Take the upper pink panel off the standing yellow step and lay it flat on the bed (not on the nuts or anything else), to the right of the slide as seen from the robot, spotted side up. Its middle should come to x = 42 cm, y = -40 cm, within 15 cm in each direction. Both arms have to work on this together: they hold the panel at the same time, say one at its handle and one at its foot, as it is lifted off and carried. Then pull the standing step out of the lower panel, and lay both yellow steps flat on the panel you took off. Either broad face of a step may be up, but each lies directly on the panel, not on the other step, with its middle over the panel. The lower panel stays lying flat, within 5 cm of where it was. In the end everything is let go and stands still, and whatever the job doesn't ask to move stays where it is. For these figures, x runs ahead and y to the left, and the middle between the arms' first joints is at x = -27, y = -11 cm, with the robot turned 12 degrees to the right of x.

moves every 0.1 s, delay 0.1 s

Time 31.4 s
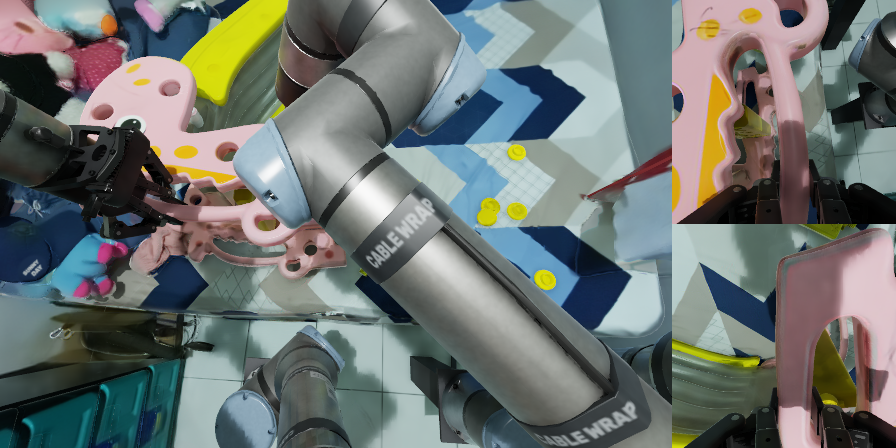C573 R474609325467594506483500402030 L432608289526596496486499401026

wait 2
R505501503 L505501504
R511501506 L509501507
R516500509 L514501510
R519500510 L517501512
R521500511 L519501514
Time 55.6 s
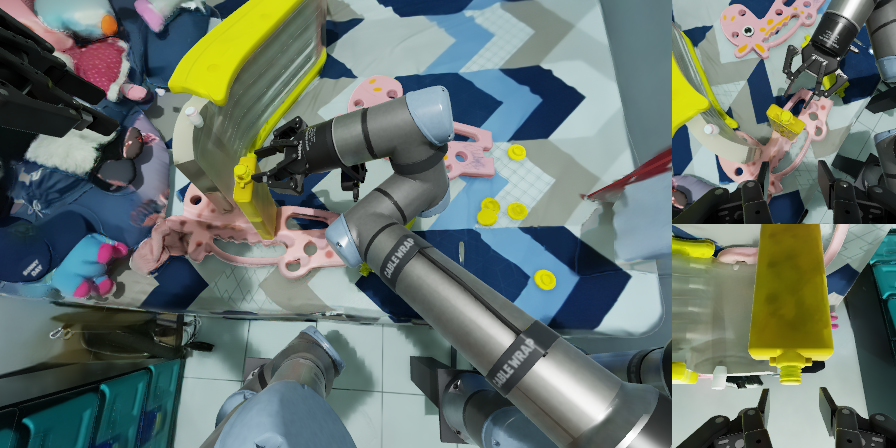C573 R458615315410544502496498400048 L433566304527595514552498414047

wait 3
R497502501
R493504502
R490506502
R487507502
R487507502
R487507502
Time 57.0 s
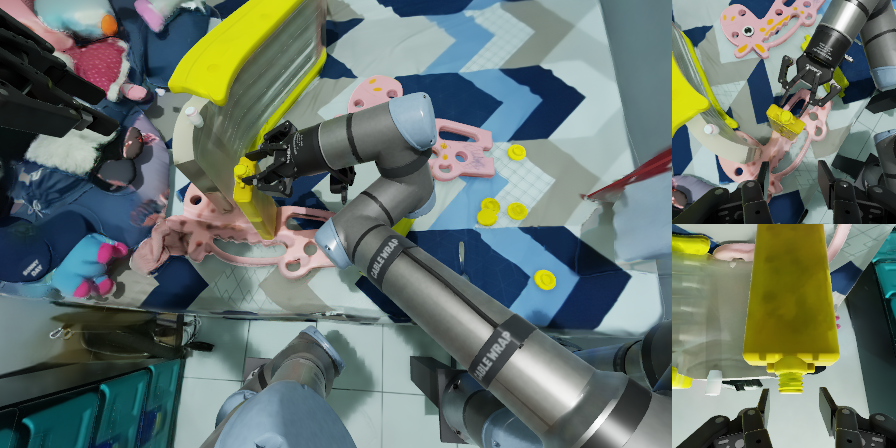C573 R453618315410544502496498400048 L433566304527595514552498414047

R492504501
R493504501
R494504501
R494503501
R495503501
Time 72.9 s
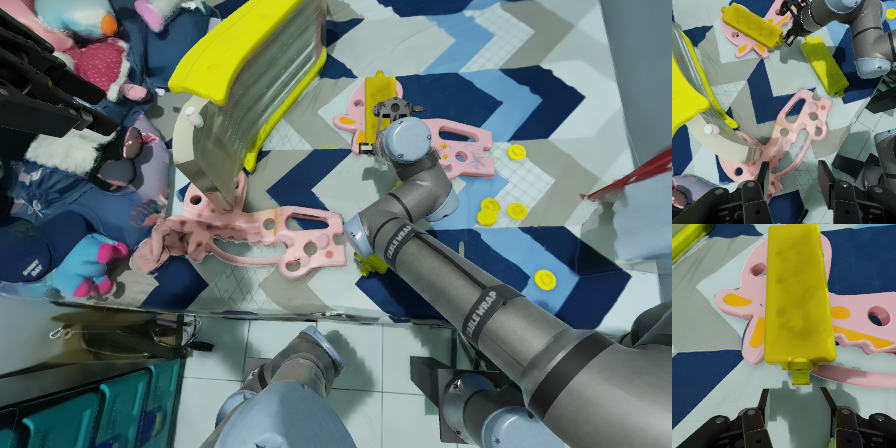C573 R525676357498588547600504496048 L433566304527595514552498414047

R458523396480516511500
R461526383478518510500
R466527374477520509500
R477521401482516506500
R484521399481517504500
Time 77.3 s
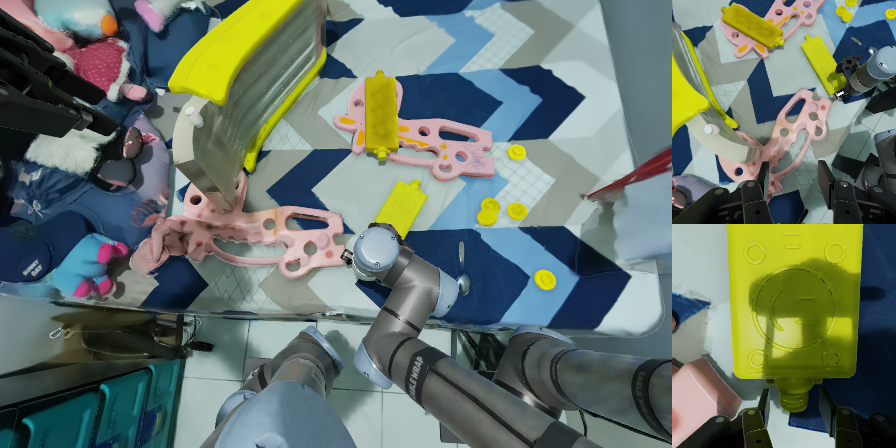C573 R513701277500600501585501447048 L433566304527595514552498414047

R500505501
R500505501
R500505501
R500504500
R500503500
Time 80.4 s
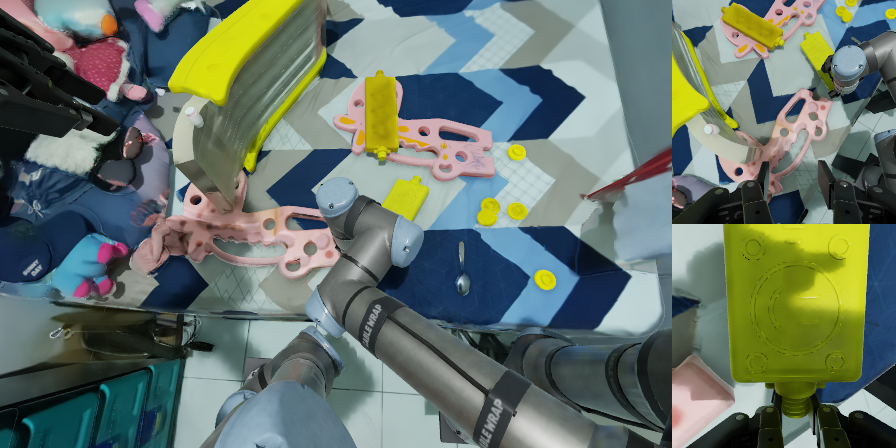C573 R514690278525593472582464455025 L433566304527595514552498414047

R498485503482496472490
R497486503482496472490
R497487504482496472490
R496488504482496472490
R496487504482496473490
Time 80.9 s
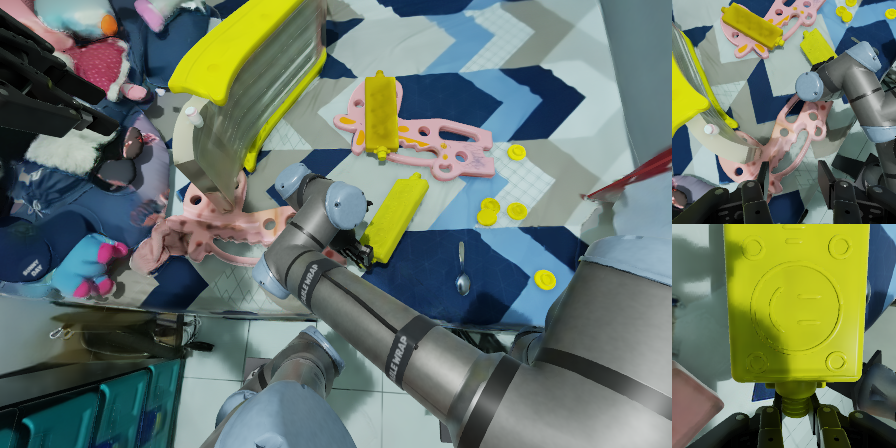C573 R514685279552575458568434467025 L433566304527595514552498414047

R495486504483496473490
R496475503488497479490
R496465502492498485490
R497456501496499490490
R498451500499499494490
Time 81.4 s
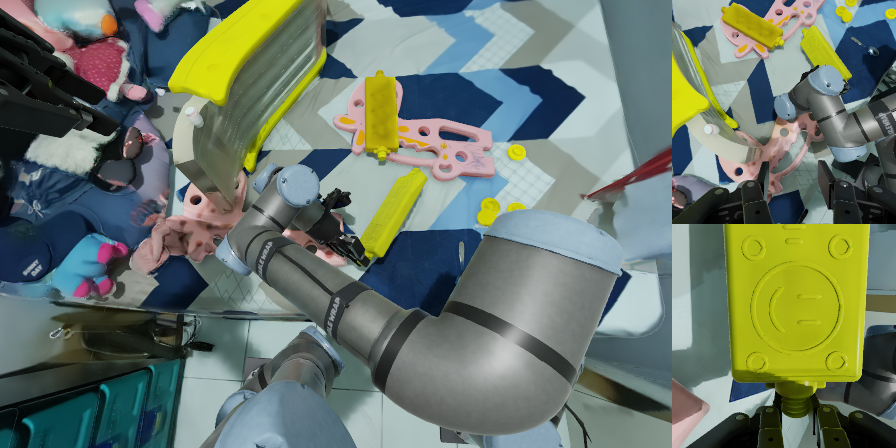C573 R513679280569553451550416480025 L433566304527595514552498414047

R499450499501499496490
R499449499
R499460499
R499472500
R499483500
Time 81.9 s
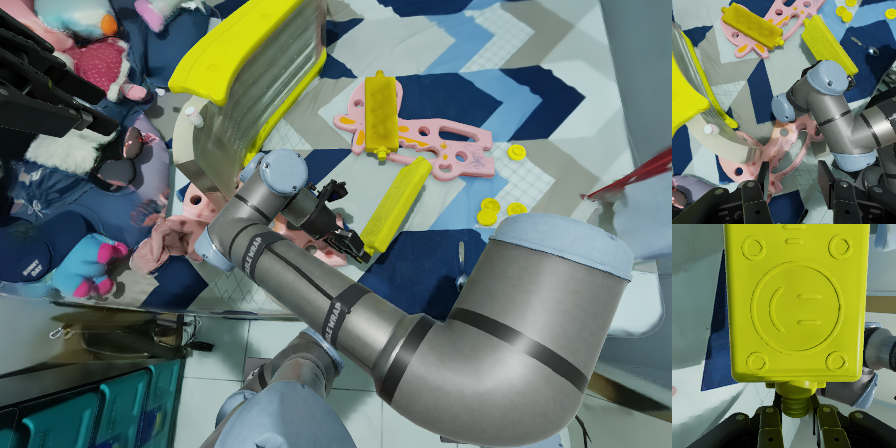C573 R512666280572550451547414481025 L433566304527595514552498414047

R500491500
R500495500
R500497500
R500497500
hold
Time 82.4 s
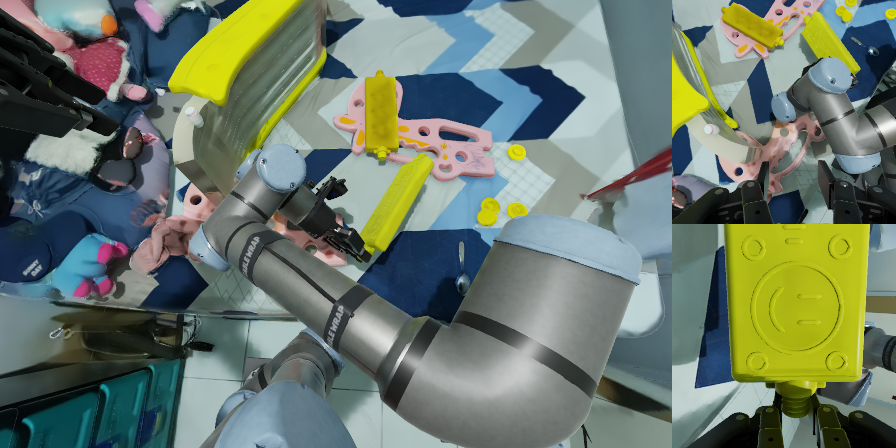C573 R512663280572550451547414480025 L433566304527595514552498414047

hold
hold
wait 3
R505503505500499501490
R518508518501496502490
R538514538502490503490
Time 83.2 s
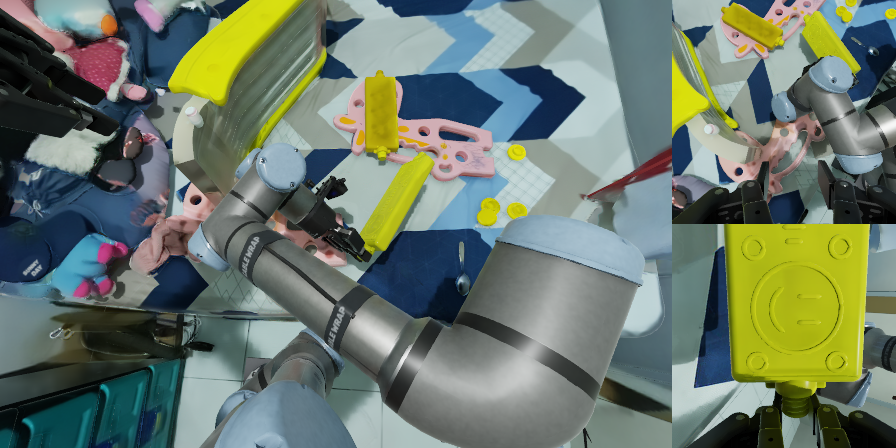C573 R512662280572550452547414480025 L433566304527595514552498414047

R563519561503484504490
R586523581504478505490
R605523595505474504490
R586518577504479502490
R594514580505477500490
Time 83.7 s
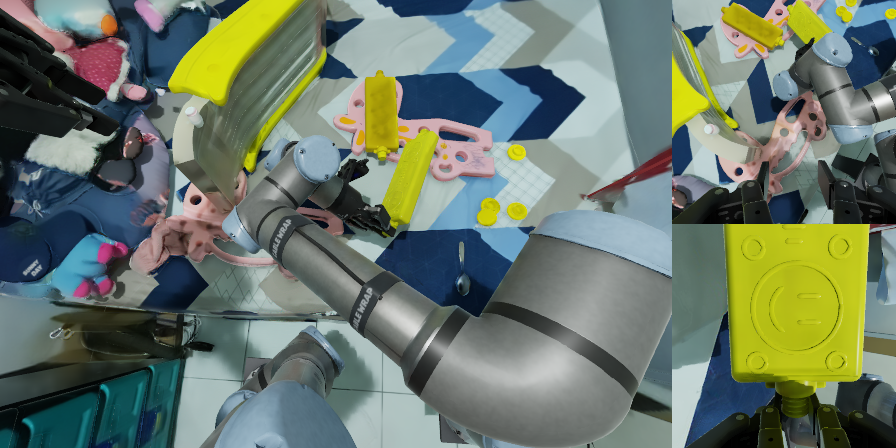C573 R531668299577555466554417486025 L433566304527595514552498414047

R599510579505476498490
R606505581505475496490
R584502562504481496490
R581498556503482494490
R570496546503485494490
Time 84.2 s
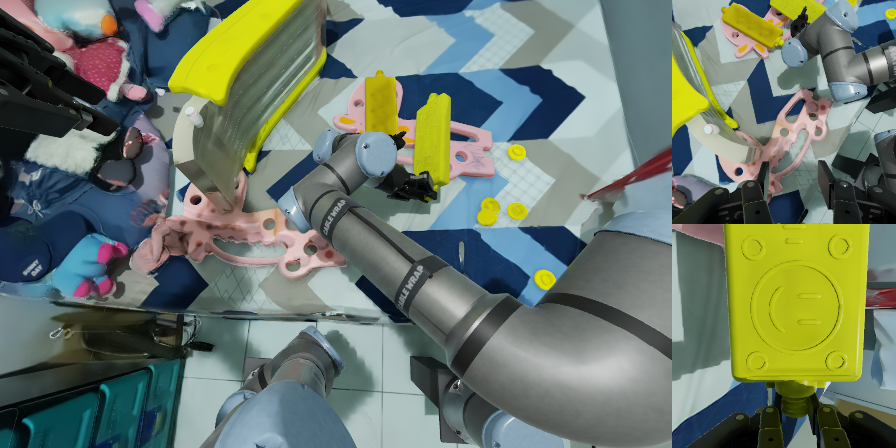C573 R559671323583555488555416495025 L433566304527595514552498414047

R557495536502488494490
R540496525501492496490
R525497514501495497490
R514499507
R507500503
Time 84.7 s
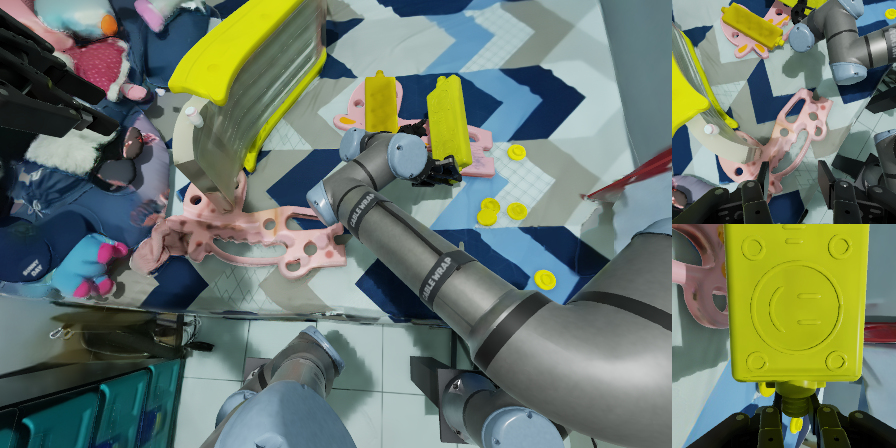C573 R574670333586551499551414499025 L433566304527595514552498414047

R504500502
R502500501
hold
hold
hold
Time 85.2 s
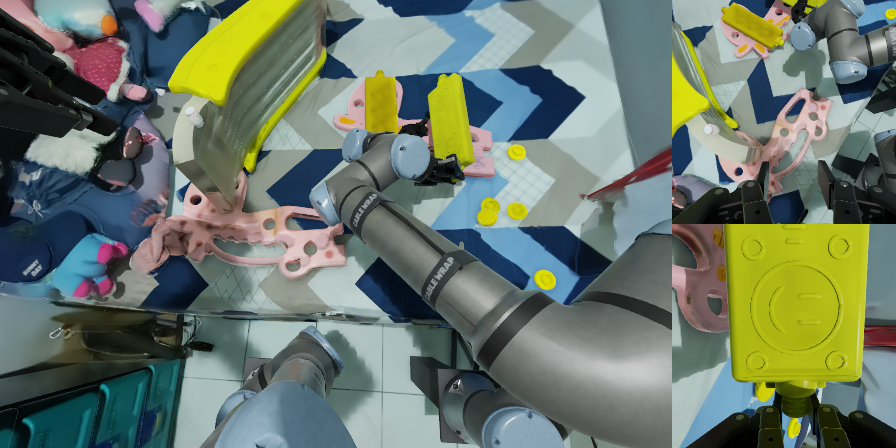C573 R575670334587550500550413500025 L433566304527595514552498414047

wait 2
R500506499500500502490
R501512499500500504490
R502518499500500505490
R502522500500500506490
R502520500500500505490
R503521500500500508490
R503522500500500510490
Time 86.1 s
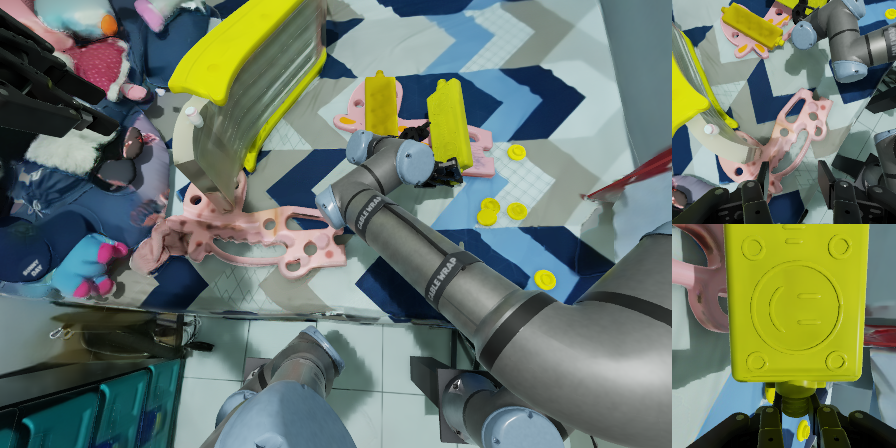C573 R576675334584554500554416500025 L433566304527595514552498414047

R504523500500500512490
R504523500500500513490
R506521500500500518490
R507519500500500522490
R508516500501500526490
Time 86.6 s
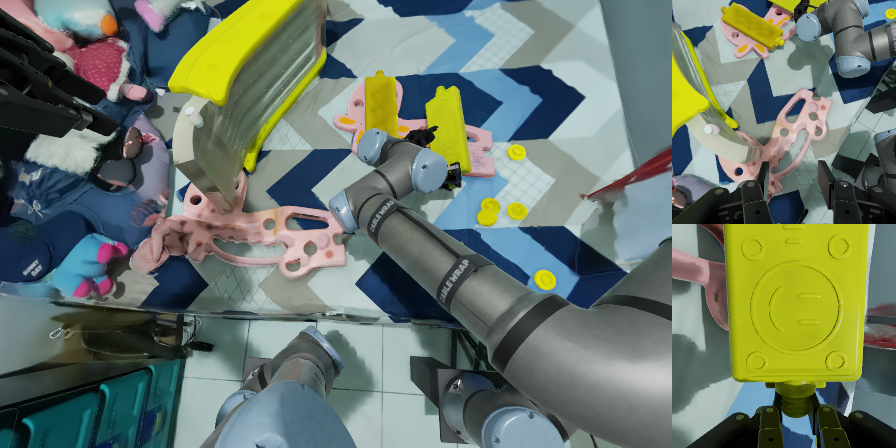C573 R577681334576565500565424500025 L433566304527595514552498414047

R508514500501500529490
R508513500501500530490
R507512500501500531490
R507512500501500531490
R506512500501500531490
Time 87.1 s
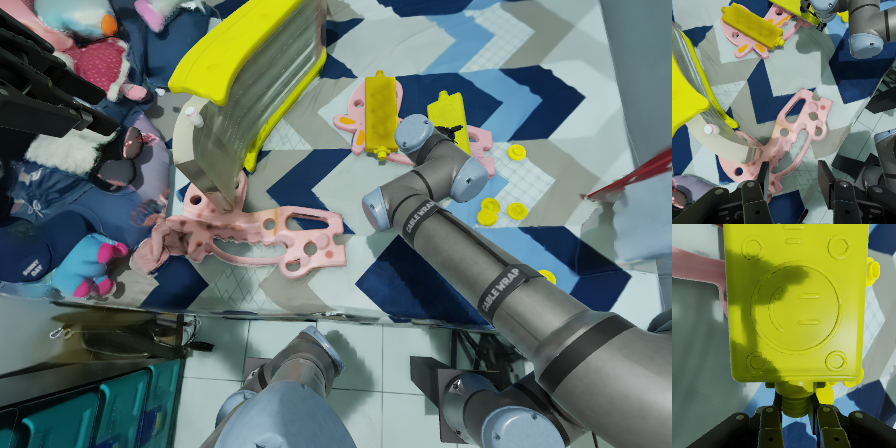C573 R580686334554584499584446499025 L433566304527595514552498414047

R506512500501500531490
R505512501502500531490
R504512501502500531490
R503512501502499531490
R502511501501499528490
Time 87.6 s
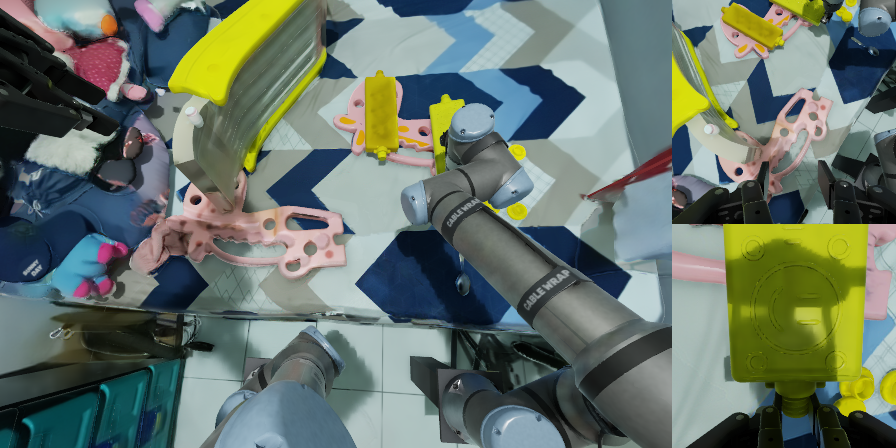C573 R581690334524597500597476499025 L433566304527595514552498414047

R502509501501499525490
R501507501501500518490
R501505500500500512490
R500504500500500506524
R500503500500500503524
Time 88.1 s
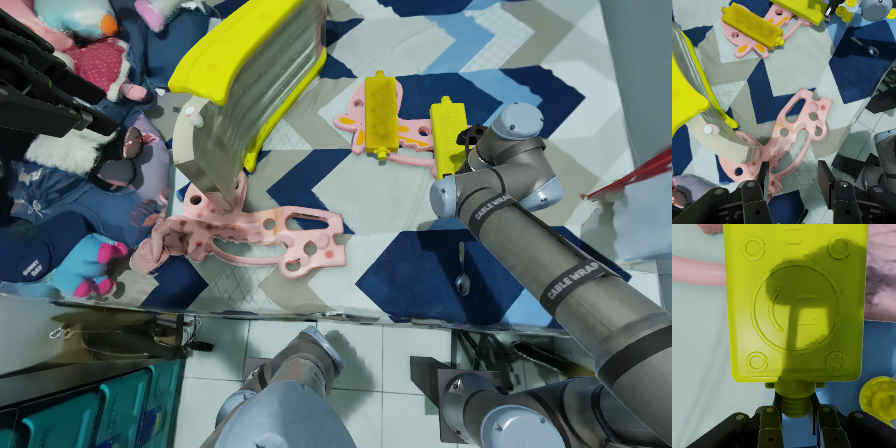C573 R582692334501600500600499499025 L433566304527595514552498414047

R500502500500500501524
R500502500500500501524
R500502499500500500523
R500502499500500500507
hold
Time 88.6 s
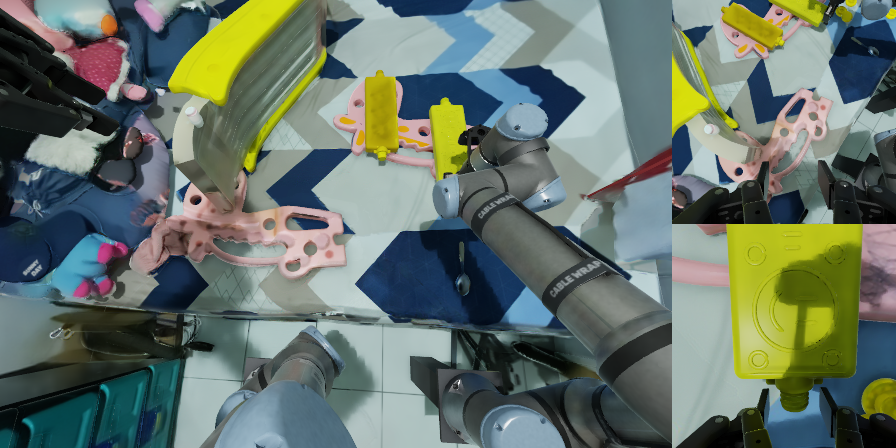C573 R582693334499600501600501499049 L433566304527595514552498414047

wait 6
R499489500
R499479500
R500462500
R500447501
R500444501
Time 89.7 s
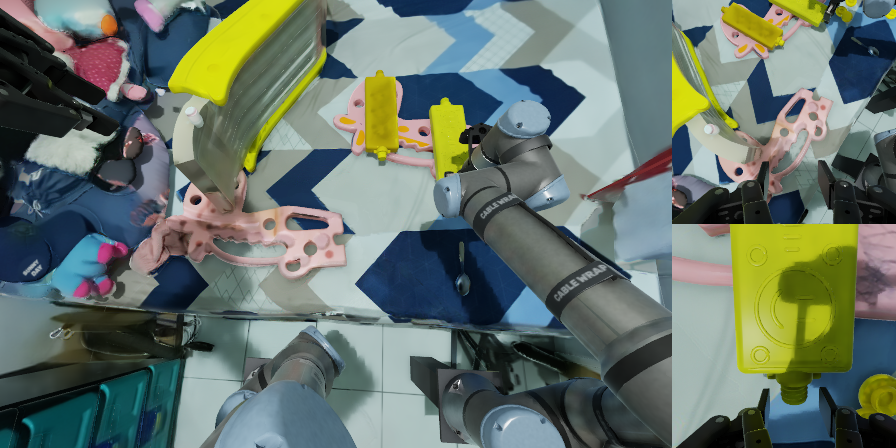C573 R582689334500600500600500499048 L433566304527595514552498414047

R500446501
R500460500
R500473500
R500484500
R500491500
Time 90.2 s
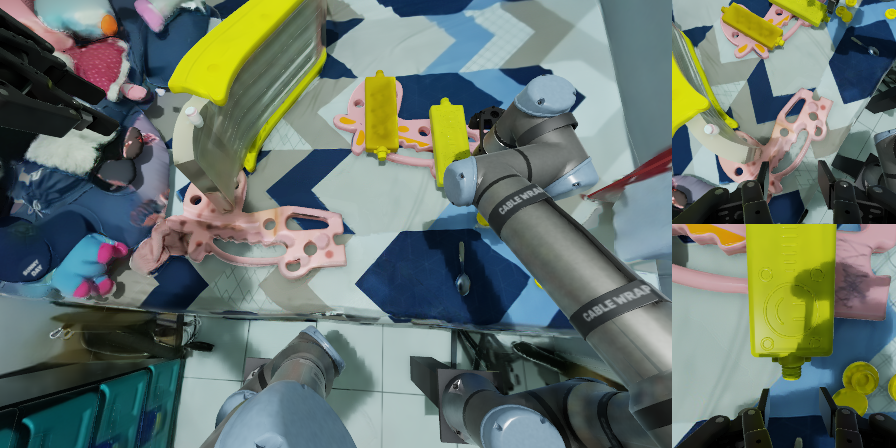C573 R582676334500600500600500499048 L433566304527595514552498414047

R500495500
R500497500
hold
hold
hold
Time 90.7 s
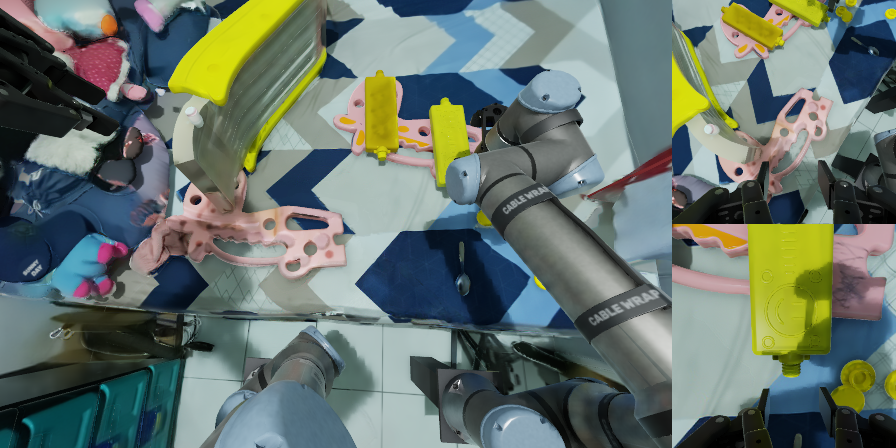C573 R582674334500600501600500499048 L433566304527595514552498414047

hold
hold
hold
hold
hold
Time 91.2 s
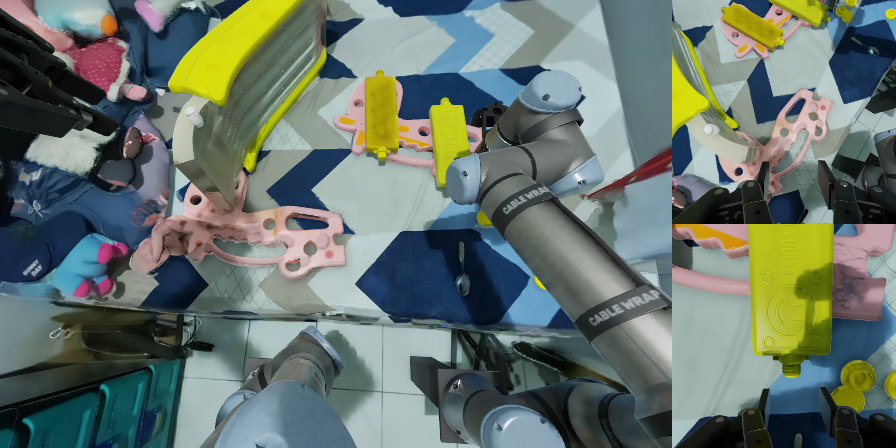C573 R582674334500600501600500499048 L433566304527595514552498414047

hold
hold
hold
hold
hold
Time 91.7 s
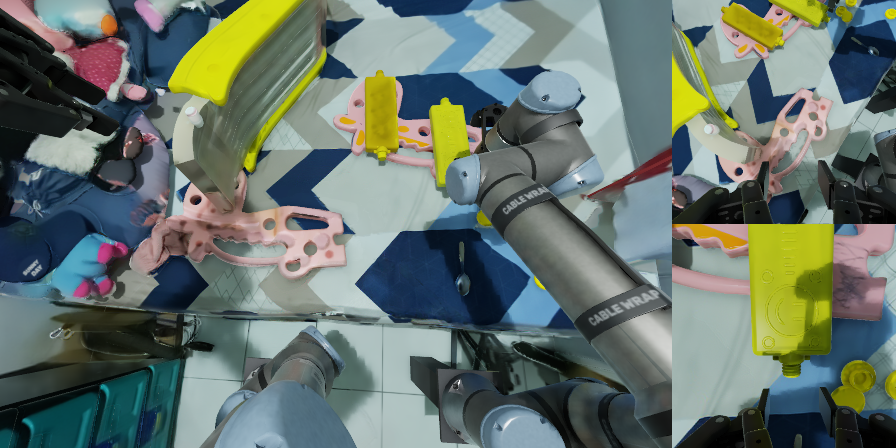C573 R582674334500600501600500499048 L433566304527595514552498414047

hold
hold
hold
hold
hold
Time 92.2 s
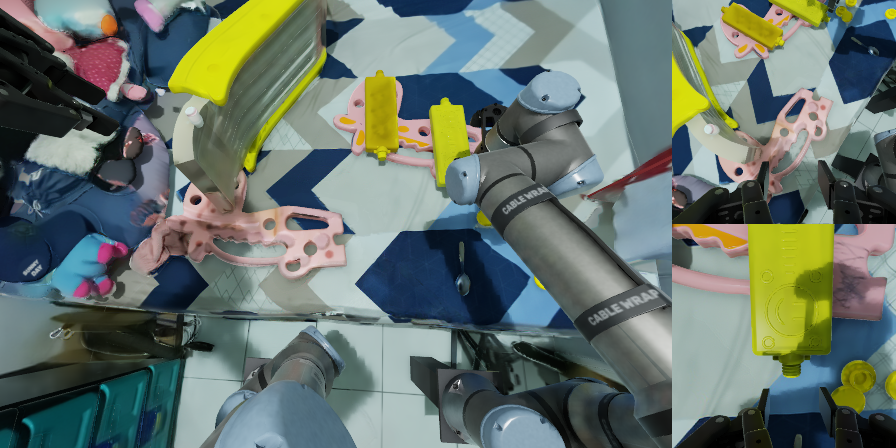C573 R582674334500600501600500499048 L433566304527595514552498414047

done
